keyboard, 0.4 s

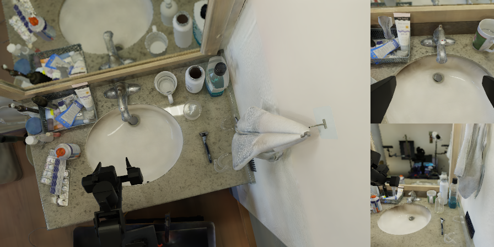R -240 1102 -57, -13 65 75, 98 0 18, 86. Camera 1400, 0 100 7, 100 0 0

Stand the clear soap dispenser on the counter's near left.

> d82 f44 w38 i3 e11
